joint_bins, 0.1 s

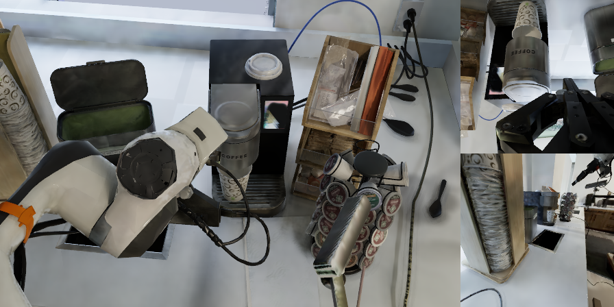R joints 4 -34 -32 -133 4 145 -34, 490 -260 384, 71 -1 -70, 0 100 0, 0. Camera -86 -388 1039, 66 6 -75, 9 -100 0

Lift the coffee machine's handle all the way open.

127 128 129 128 129 128 127 0
